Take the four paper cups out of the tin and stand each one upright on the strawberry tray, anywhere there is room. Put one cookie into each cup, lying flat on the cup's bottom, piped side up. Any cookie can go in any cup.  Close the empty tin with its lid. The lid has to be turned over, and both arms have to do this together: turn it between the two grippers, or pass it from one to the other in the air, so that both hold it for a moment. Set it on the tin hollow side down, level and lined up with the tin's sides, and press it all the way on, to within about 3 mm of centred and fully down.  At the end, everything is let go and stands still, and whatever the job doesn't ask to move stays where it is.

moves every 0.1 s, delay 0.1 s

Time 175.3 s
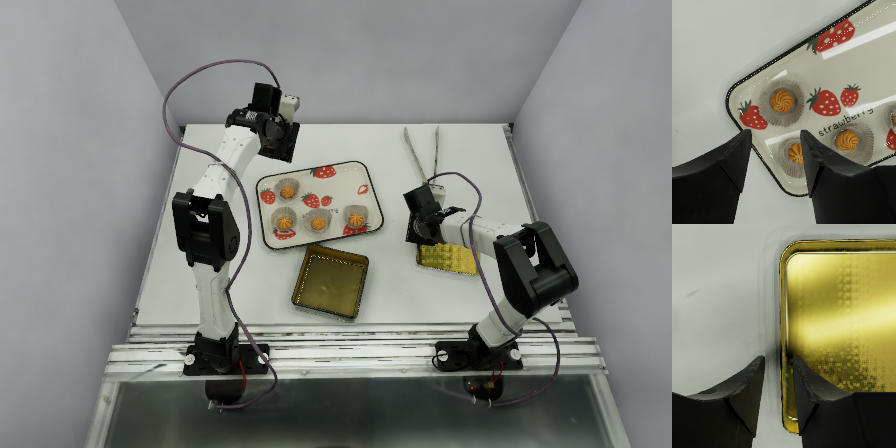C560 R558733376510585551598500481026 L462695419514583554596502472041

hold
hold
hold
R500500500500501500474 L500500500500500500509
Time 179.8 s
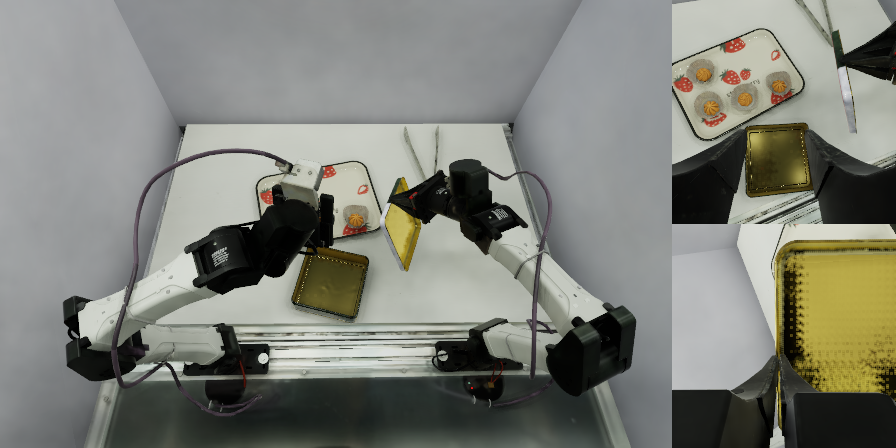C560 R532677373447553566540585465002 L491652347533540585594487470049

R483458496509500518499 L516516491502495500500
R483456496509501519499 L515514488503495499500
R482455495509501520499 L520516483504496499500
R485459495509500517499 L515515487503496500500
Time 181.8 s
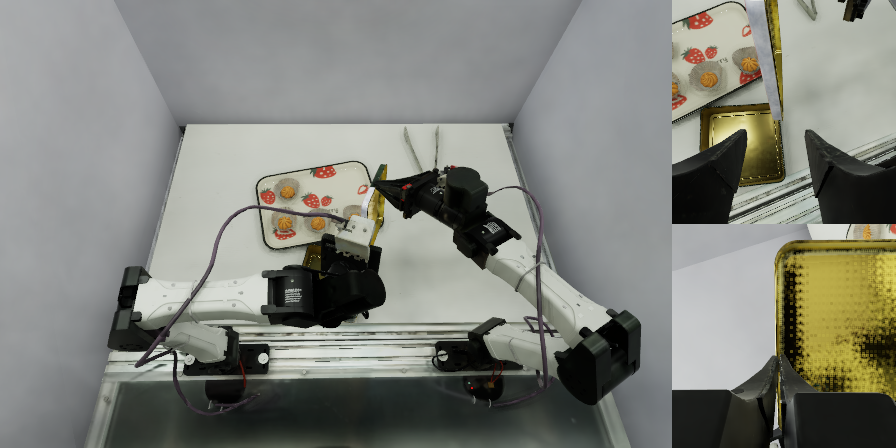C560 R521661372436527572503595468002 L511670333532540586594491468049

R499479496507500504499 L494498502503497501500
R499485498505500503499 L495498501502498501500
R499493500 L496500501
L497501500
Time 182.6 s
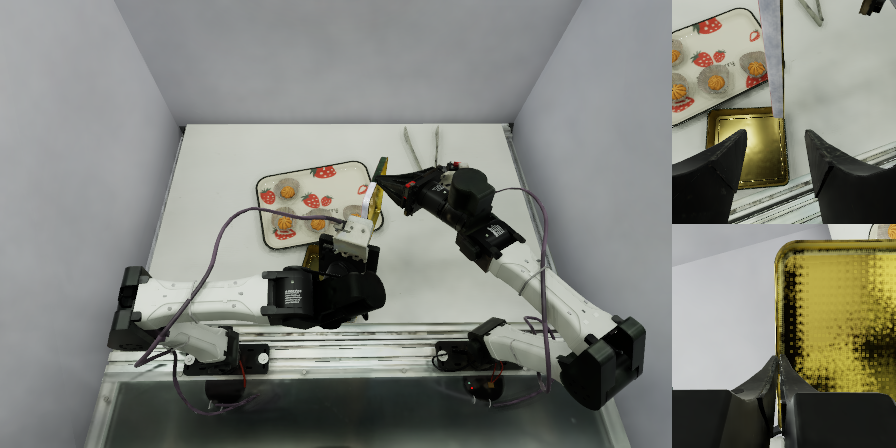C560 R521654371435519574498597474002 L509670334530538588595493471049

R500502501
R500502500
R500502500
R500502500
R500502500
hold
hold
R500502500
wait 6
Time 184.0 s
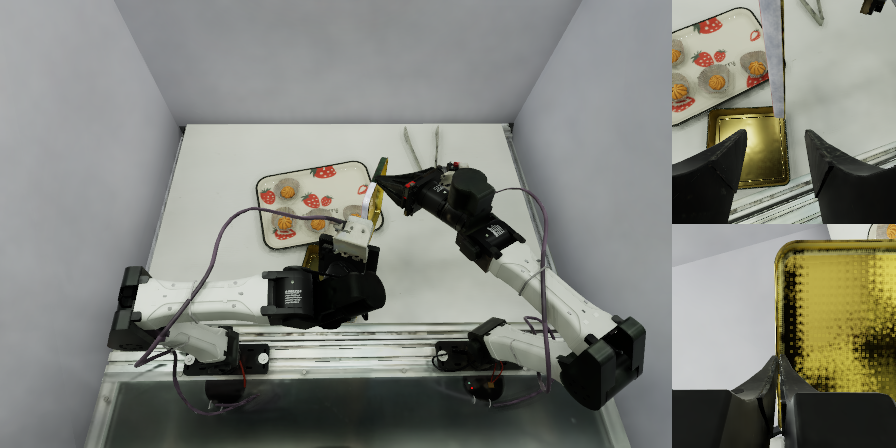C560 R521655371435519574499597474002 L509670334530538588595493471049

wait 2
L504503510
L507506519
L509506520
L512504520501502499500
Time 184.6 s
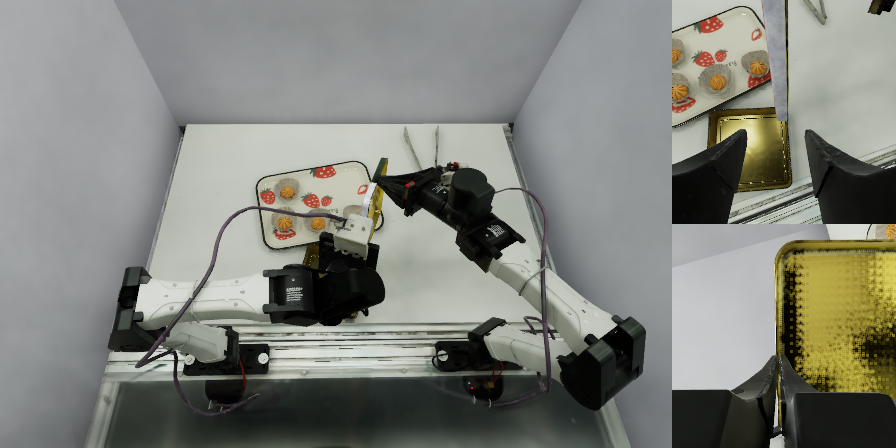C560 R521655371435519574499596474002 L509671335529539587596494471049

L515503516501503499500
L515504515501503499500
L514503512
L514505510
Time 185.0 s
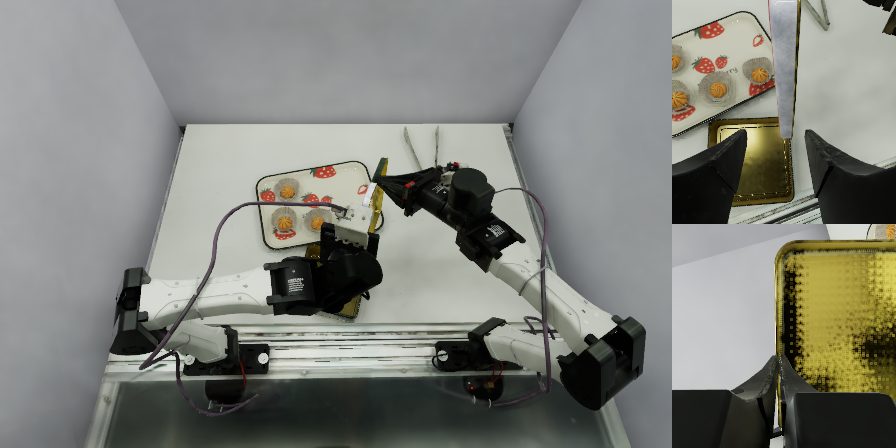C560 R521655371435519574499596474002 L510672342529538588596493472049

L514506509
L512508510
L512508511
L512508510
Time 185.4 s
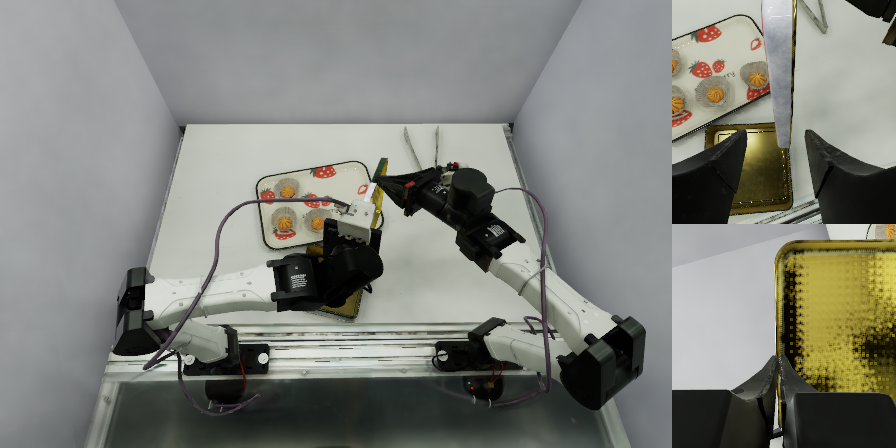C560 R521655371435519574499596474002 L511673344529538588595493471049

L511506508
L510505506
L509504504
L508504503
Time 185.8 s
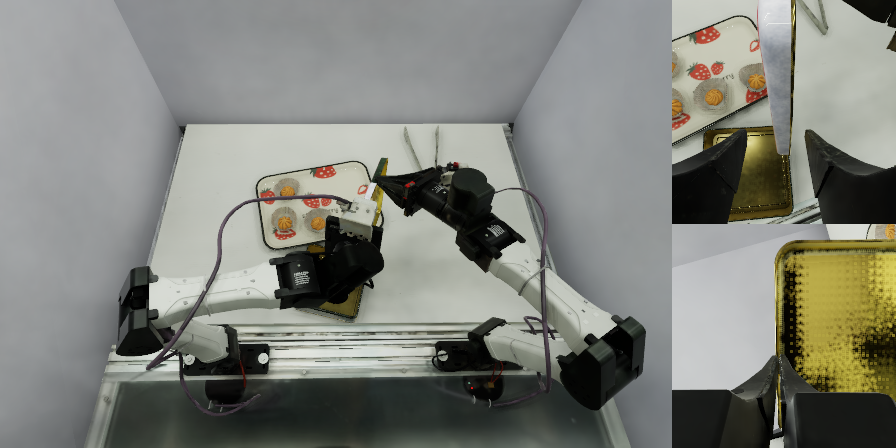C560 R521655371435519574499596474002 L512674346530538588595493471049

L508504503
L507505503
L506504502
L504502501
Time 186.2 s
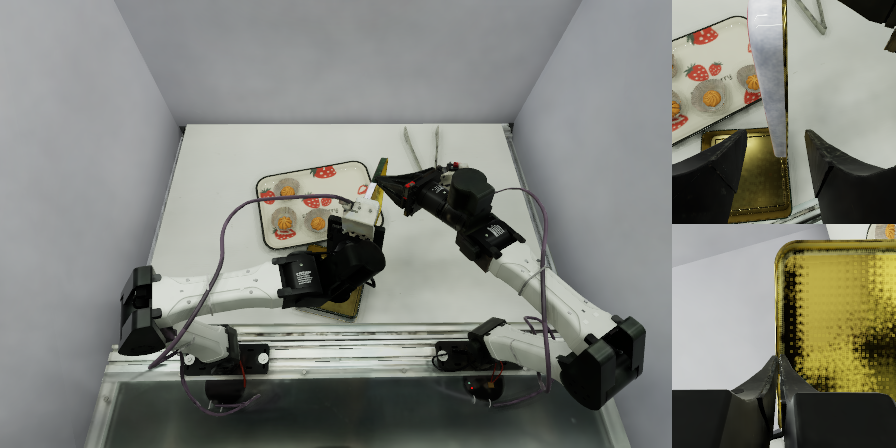C560 R521655371435519574499596474002 L513674346530538587595493470049

L502500501
hold
hold
hold
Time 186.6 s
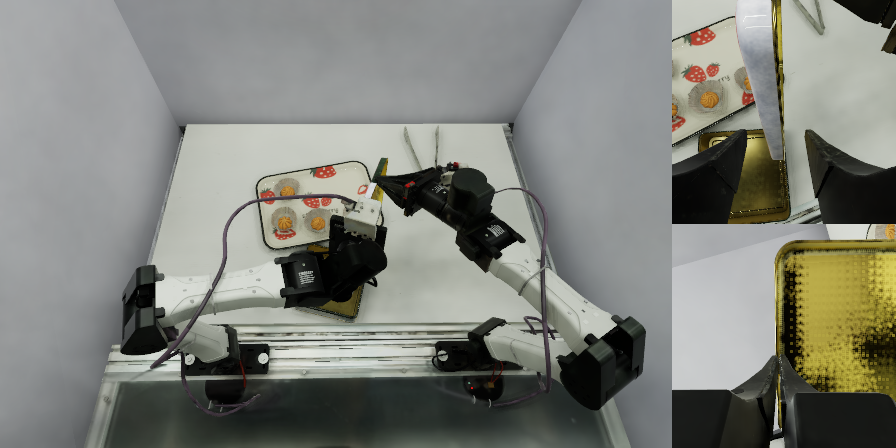C560 R521655371435519574499596474002 L514675347531538587595493470049

hold
L500500499500500501460
L500500499500500501460
L499500500500500501462
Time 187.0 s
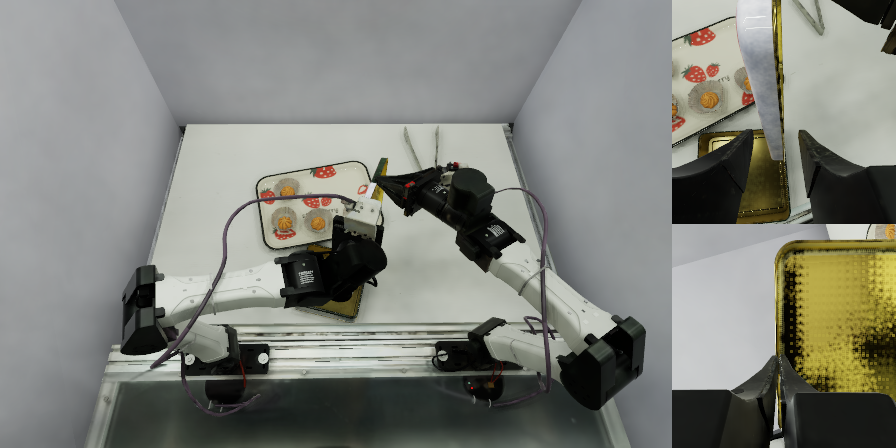C560 R521655371435519574499596474002 L514675347531538587595493470027

L500500499500500501484
L500500499500500500484
L500500499500500500484
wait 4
R500500500500500500521
R500500500500500500521
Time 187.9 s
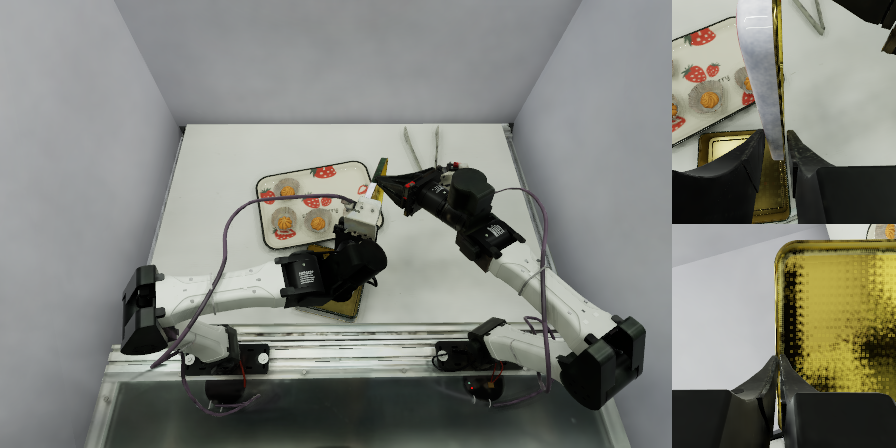C560 R521655371435519574499596474002 L514675347531538587595493470016

R500500500500500500518
R500500500
R500500500 L499498501
L499498501
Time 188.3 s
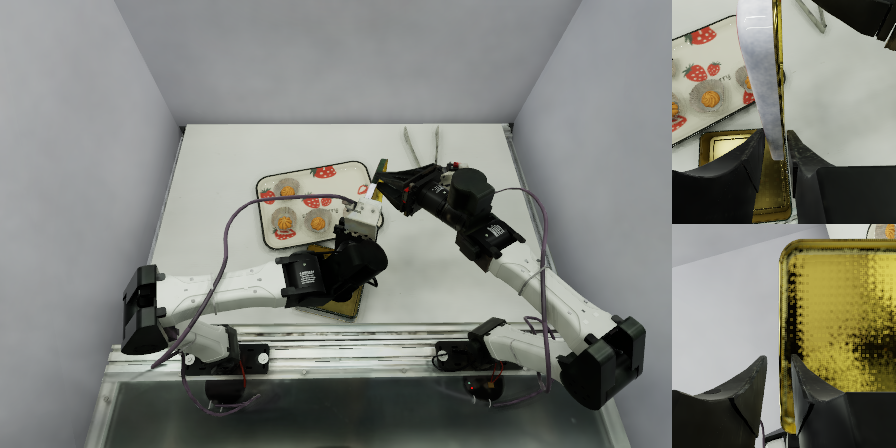C560 R521655371435519574499596474022 L514675347530539587595494470016

L500498500
R514498495 L500498500
R528498490 L500498500
R535497486 L500498501
R534492476503498500500 L500498500
R526492468504495499500
R520493466505494499500
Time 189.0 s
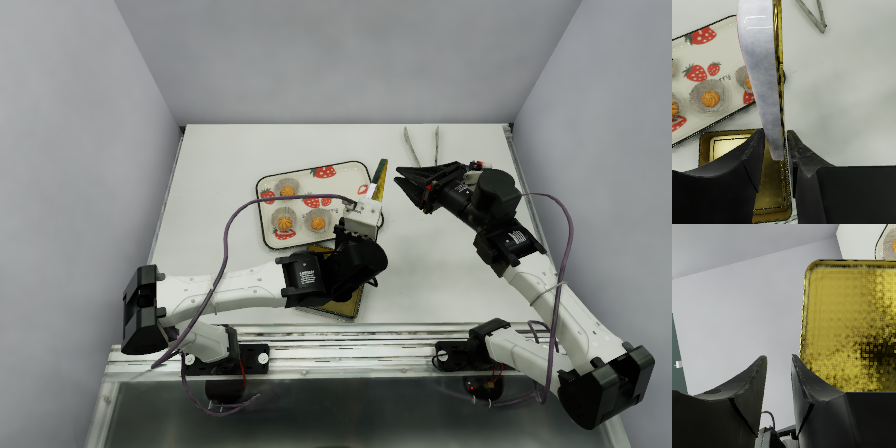C560 R532649369438514578494597478022 L514675347530539587595494470016

R515489466507495499500 L497500499501501504490
R510485466508495500500 L494503497503502509490
R506482465509496500500 L491505495504503513490
R504490475506497499500 L491506496504503513490
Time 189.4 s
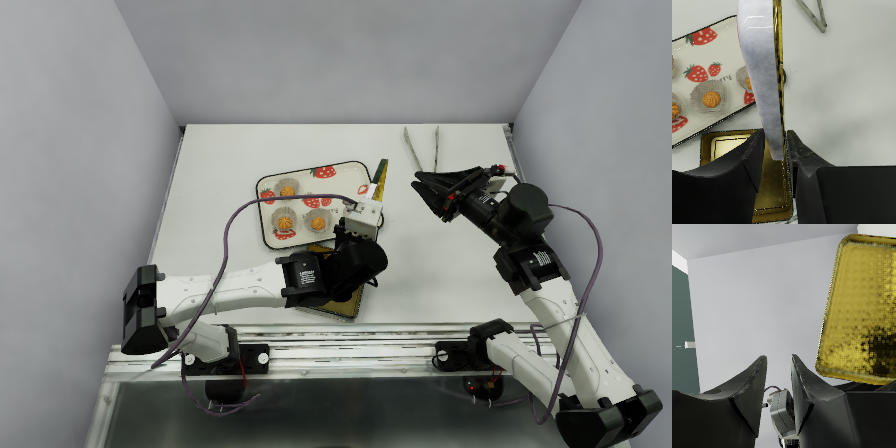C560 R538640360437503577492599489022 L514675347530539587595496469016

R502500486503498498500 L487508494505504518490
R499508495499498497500 L483510493507504523490
R498512499498498497500 L480511491508505527490
R498513500498498497500 L478513491509506529490
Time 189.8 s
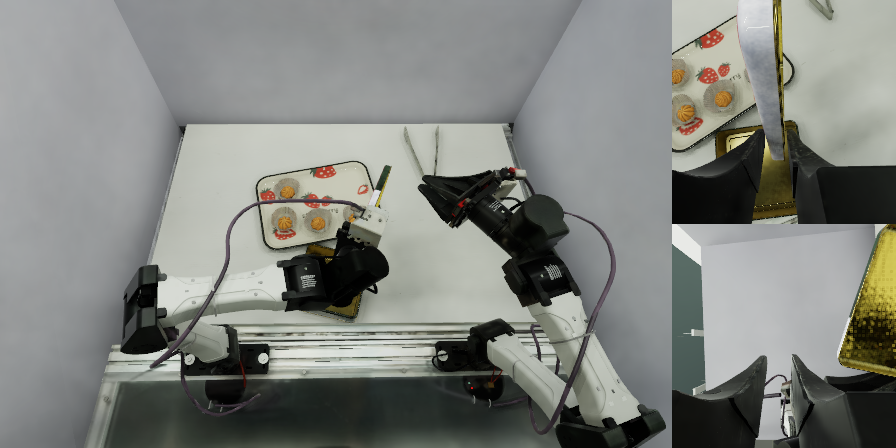C560 R540636355436497577490599495022 L512678344529540587593510464017

R498512500498498497500 L477513492509505530490
R498512500498498497500 L476513493510505531490
R499511500498498498500 L476511493510505531490
R499510501498499498500 L476512493510505532490
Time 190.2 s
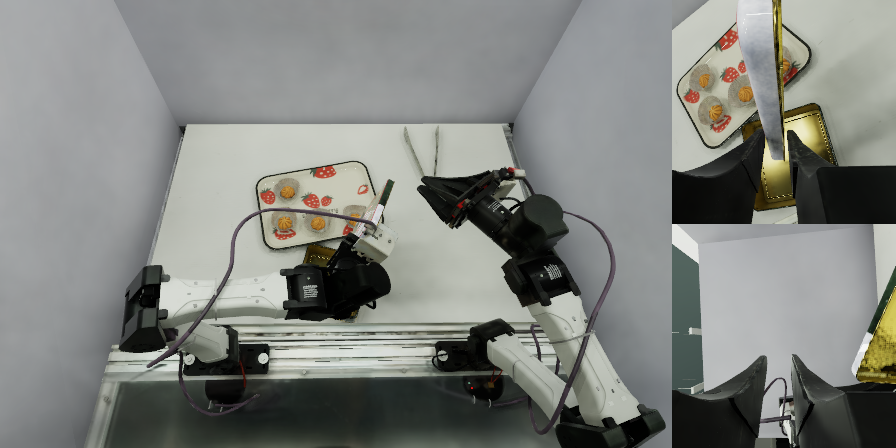C560 R539636354435498576491599495022 L508681341526542587585533459017

R500507501 L476513494511505532490
R500503500 L476513494511505532490
L476514494511505533490
L477513494511505533490
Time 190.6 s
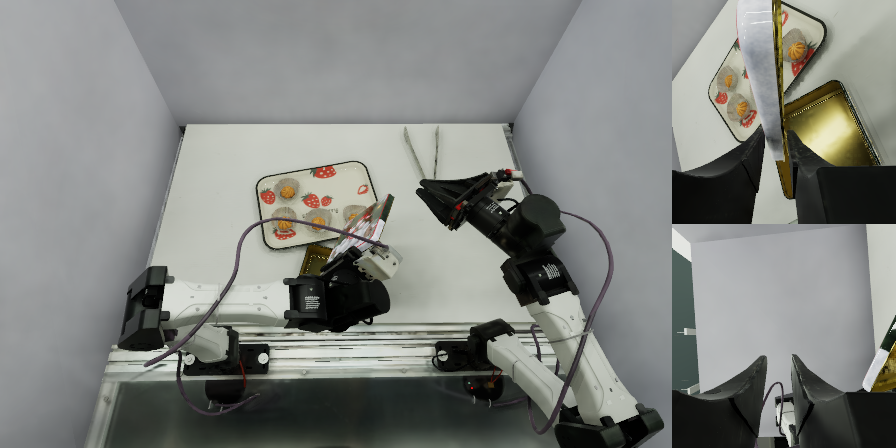C560 R539639355434500575493600494022 L504685338522542588570555456017

L476512494511505533490
L475511494512505533490
L475510494512506533490
L476509494513506533490
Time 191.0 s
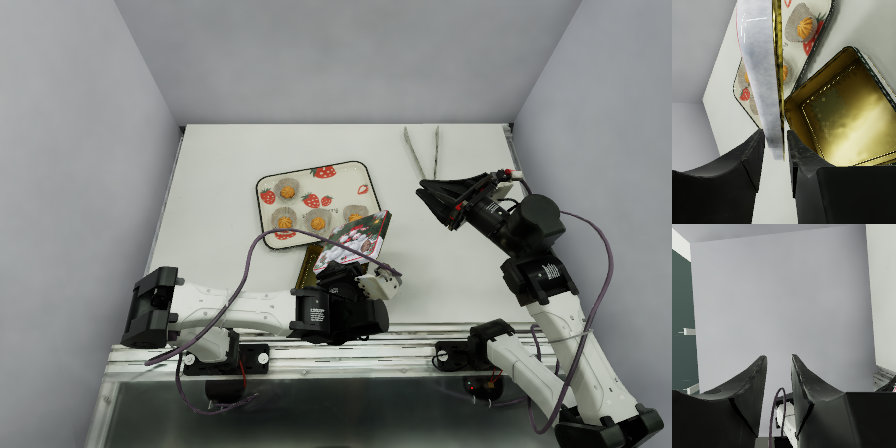C560 R539639355434500575493600493022 L499689335518542589551574455017

L476509494513506533490
L476509494513505533490
L476510495513505533490
L476510496513505532490
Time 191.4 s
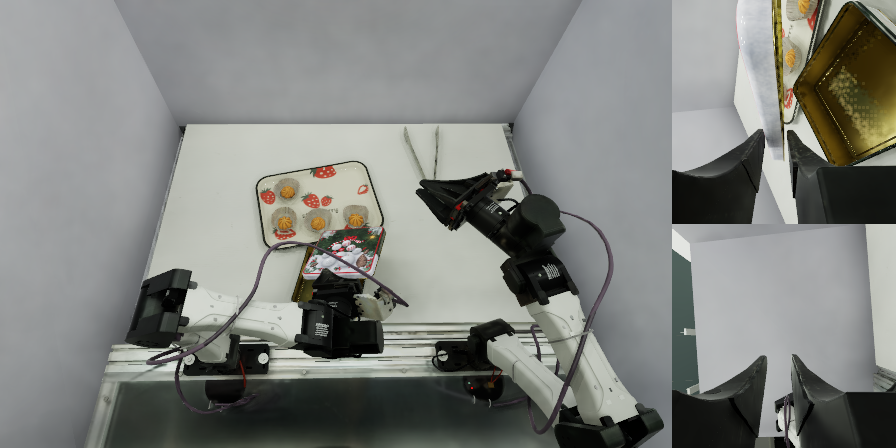C560 R539639355434500576493600493022 L495694331515540590527586457017

L480505498512504526490
L484504500511503520490
L488502502510502515490
L490503502509502513490
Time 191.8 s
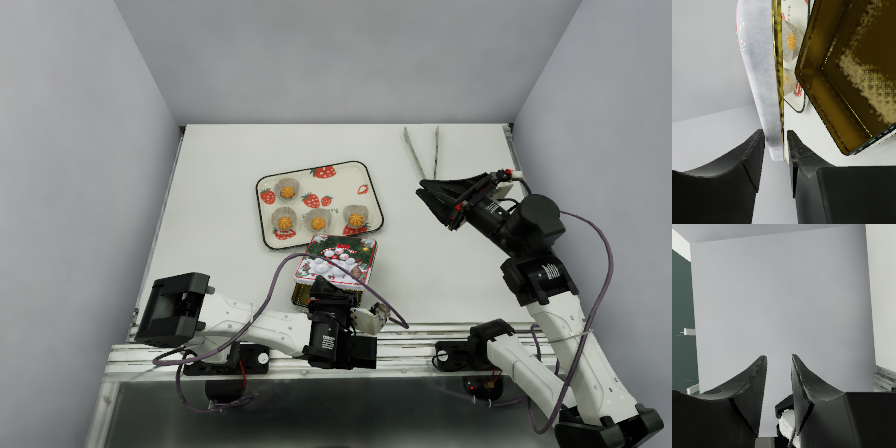C560 R539639355434500576493600493022 L491699330511539591508591460017

L492503502509502512490
L493502501508502511490
L494502501508502510490
L495502501508502509490
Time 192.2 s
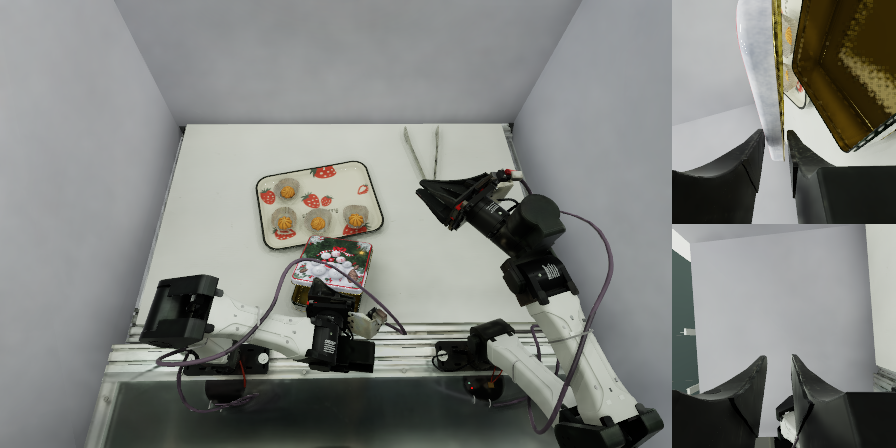C560 R539639355434500576493600493022 L489702329509538592501592461017

L495501501508502508490
L496498502508502507490
L497495502507502506490
L498493502507501505490
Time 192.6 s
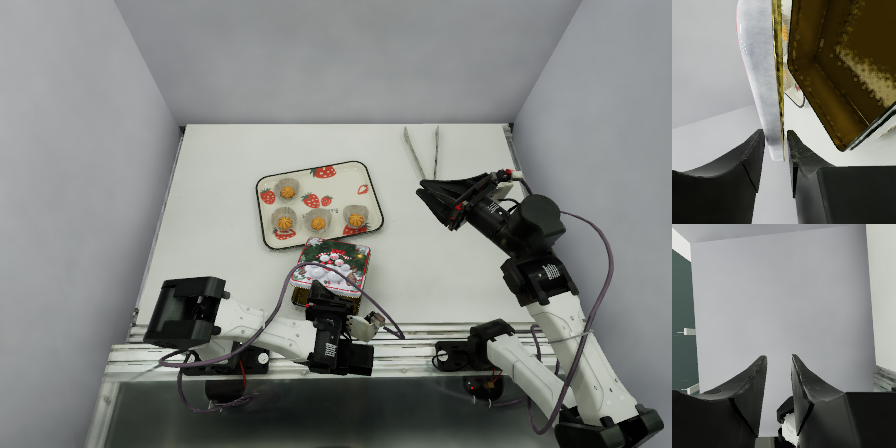C560 R539639355434500576493600494022 L489704329509538592497593462017

L498493502507501505490
L498493502507501505490
L498493502506501505490
L498494502505501504490
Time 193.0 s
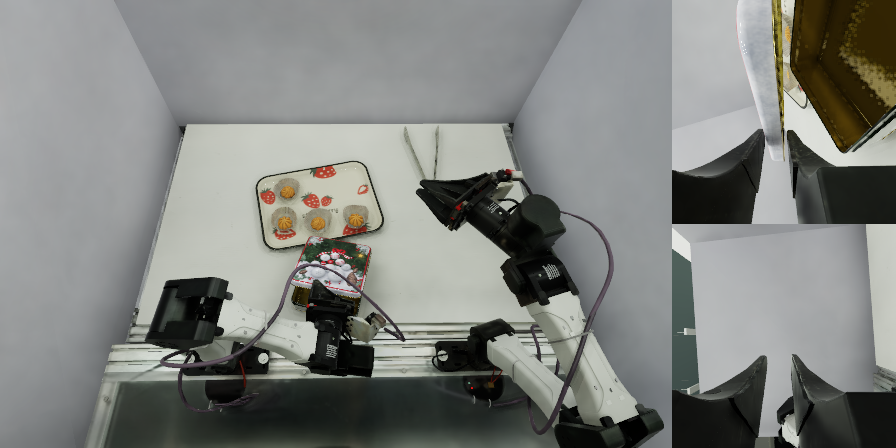C560 R539639355434500576493600494022 L489703329509535593496594465017

L497496502503500503490
L498498501
hold
hold
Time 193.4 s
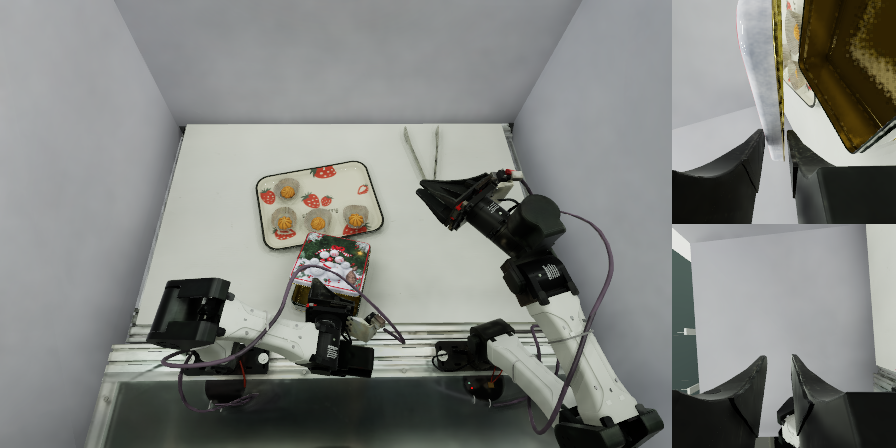C560 R539639355434500576493600494022 L488702330509532594493595468017

hold
hold
hold
R493512505501494495500
R486525510502488489500
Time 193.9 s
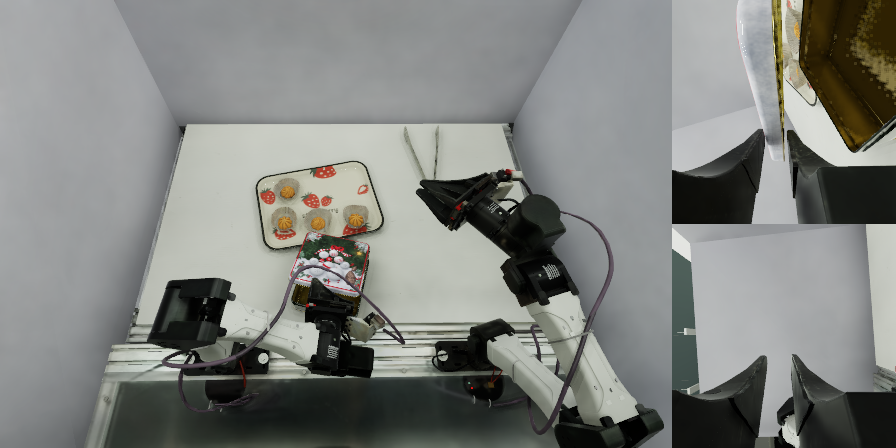C560 R539639355434500575493600494022 L488702330508532594492595469017

R480536514504482484500
R476542516505479481500
R475542513507477481500
R475538509510476481500
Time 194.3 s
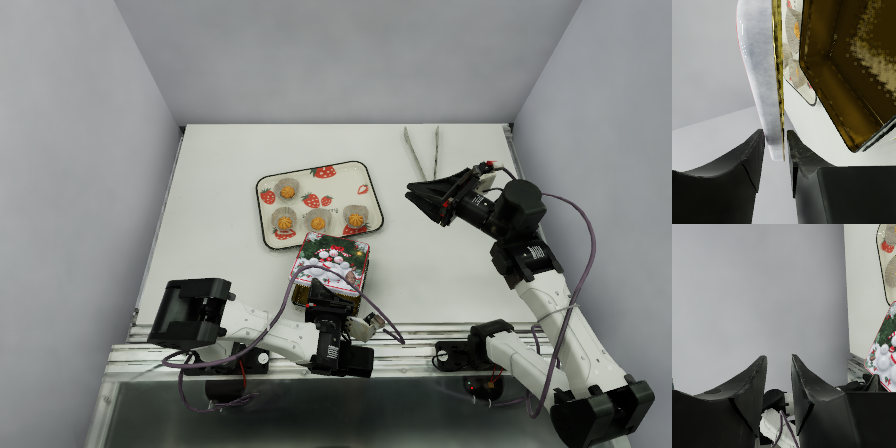C560 R534650360425511566507599491022 L488702330508532594492595469017

R476532507513475482500
R476531508513475482500
R476528509514474482500
R476526509514474482500
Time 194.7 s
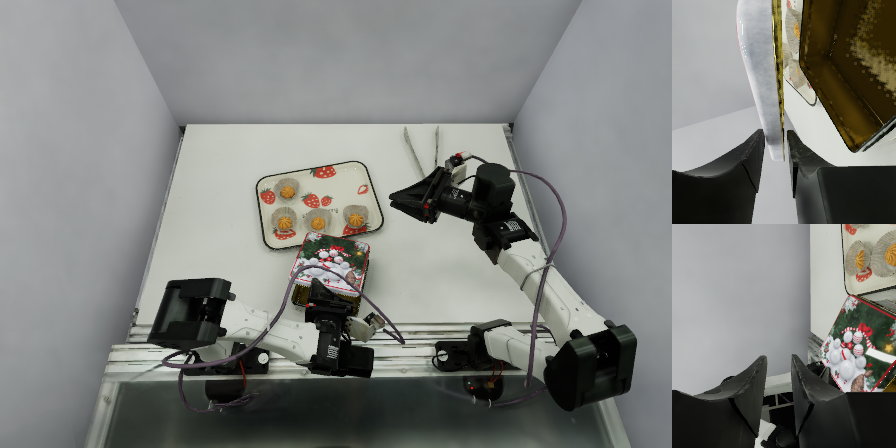C560 R529664364417522551523597495022 L488702330508532594492595469017

R475529507513473482500
R475534506511473481500
R476538506509474481500
R477539505508474481500
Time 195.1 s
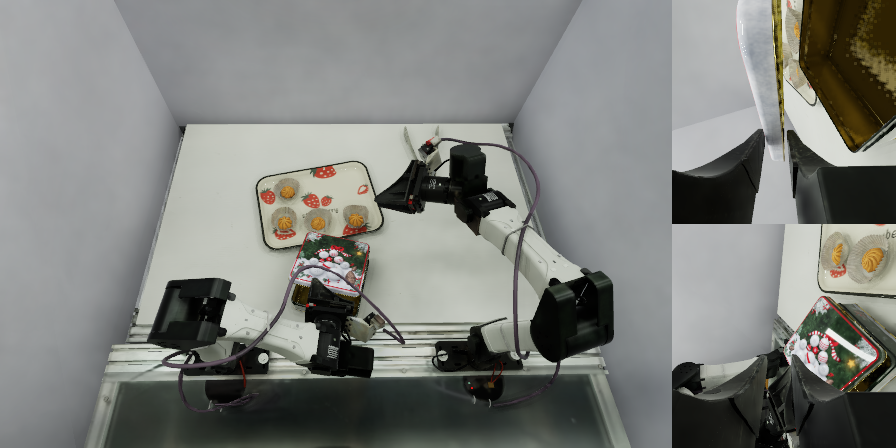C560 R521675370412535533540591513022 L488702330508532594492595469017

R478539505508474481500
R479539504507474481500
R480537504507474481500
R481536504507475481500
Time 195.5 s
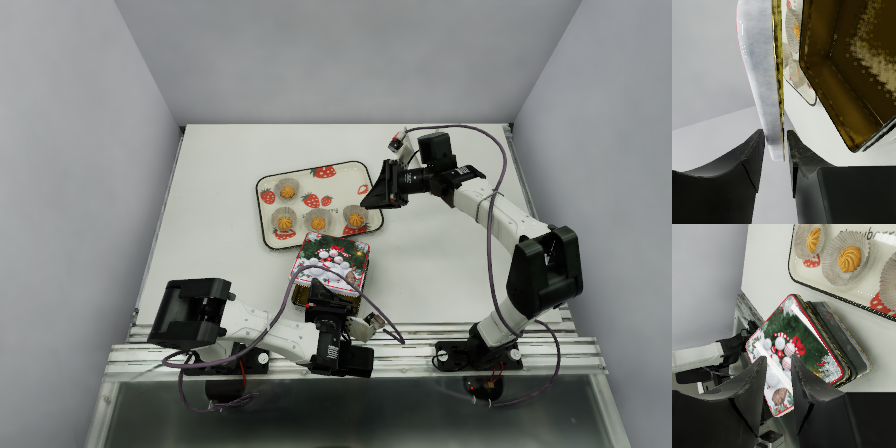C560 R514686375414548516551581529022 L488702330508532594492595469017

R484537504507477481500
R487536503506479482500
R491533500504482484500
R494528498502485486500
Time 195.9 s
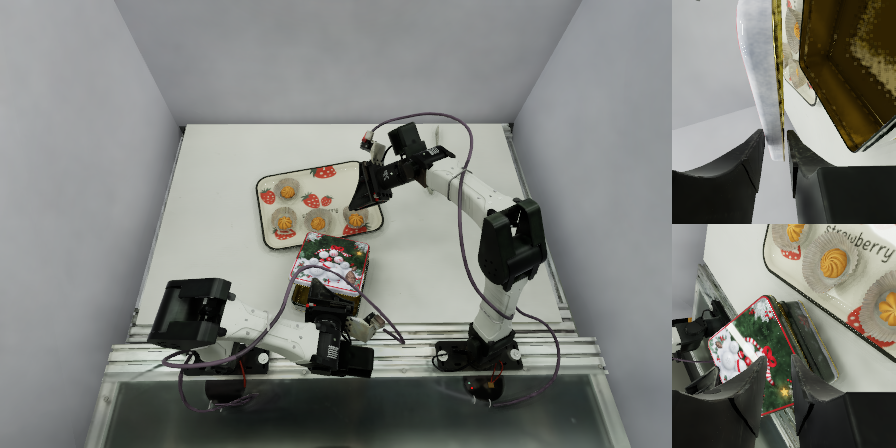C560 R508696379420560502555570546022 L488702330508532594493595469017

R495523497501488488500
R496519496500490490500
R496516496500491491500
R497514496499492492500
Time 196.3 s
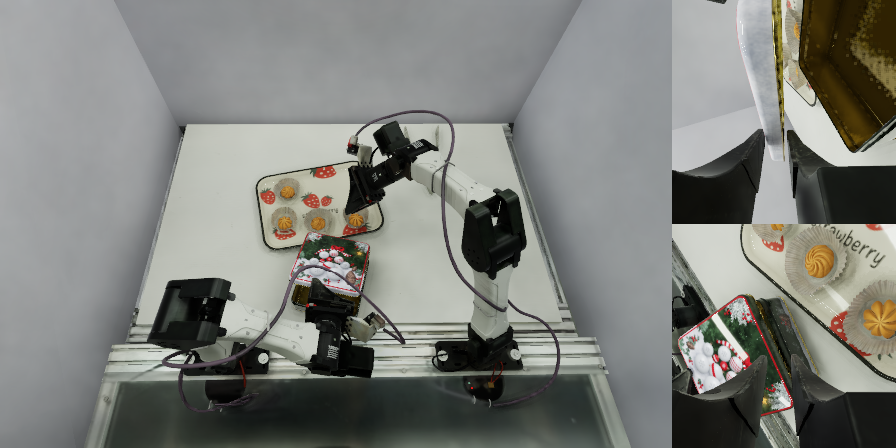C560 R506703380427568496556564553022 L488702330508532594493595468017

R497512496499493493500
R496512495499494494500
R496512494499494494500
R496511495498494494500
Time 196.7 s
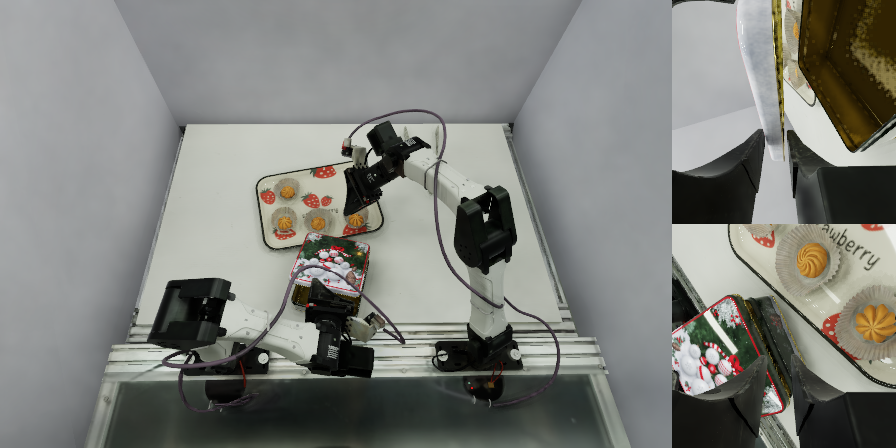C560 R505706381430571494557560556022 L488702330508532594493595468017

R496507495499495496500
R498505495498496497500
R499503493498497497500
R499502493498497497500
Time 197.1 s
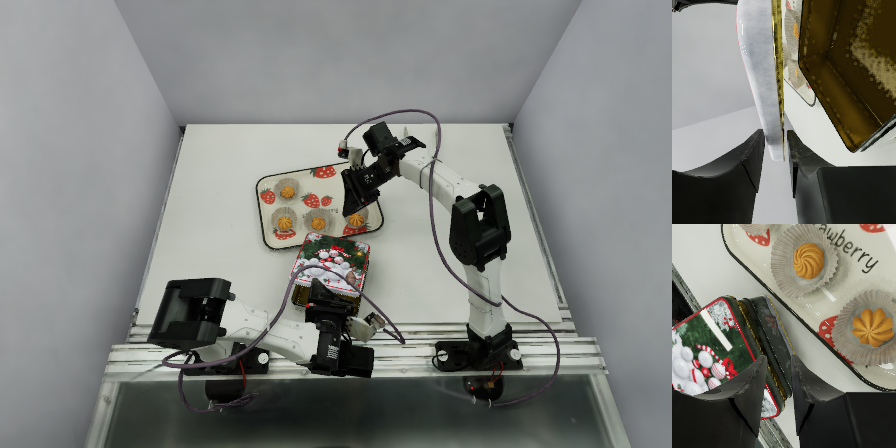C560 R505708382432573492556559558022 L488702330508532594493594468017

R498502493498497498500
R498502494498497498500
R498503494498497498500
R499502495
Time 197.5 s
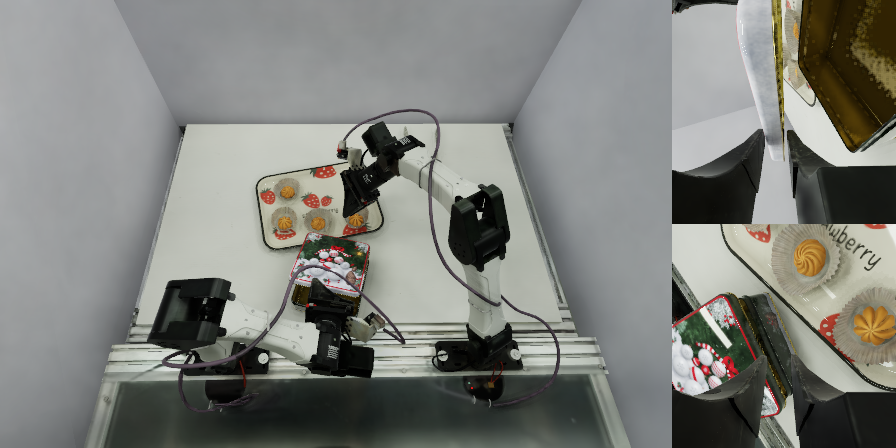C560 R505708381433573491556559558022 L488702330508532594493594468017

R500501497
hold
hold
hold
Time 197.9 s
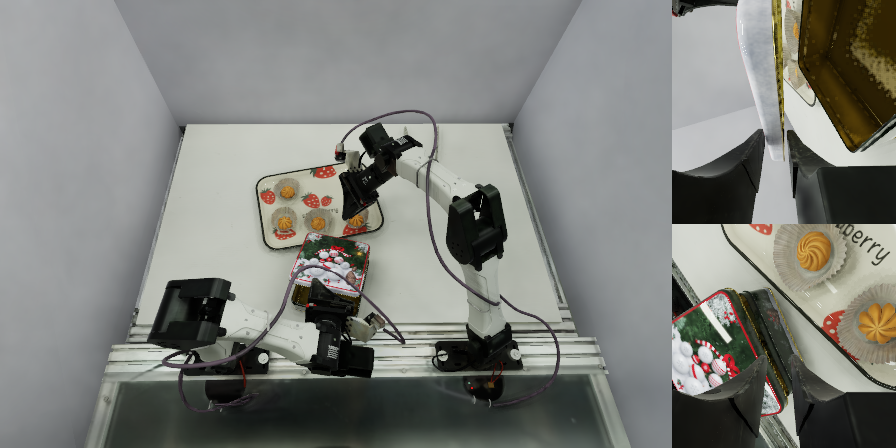C560 R504708379434574488556559558022 L488702330508532594493594468017

hold
hold
R498512496501501501478 L497505502499500498490
R496521491501501501478 L494510503498500496490
R495528487500502500487 L491513504498501496490
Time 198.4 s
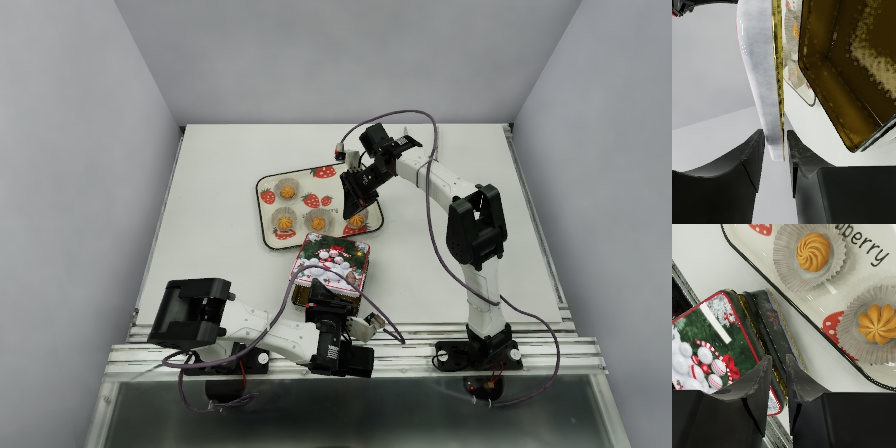C560 R505710379434574488556559558007 L489703329509533594494595468017

R495515491 L490512503498501498490
R492503497505502503500 L492510503499501498490
R493499500506502504500 L495509502
R495501497504502503500 L494510502499501499490
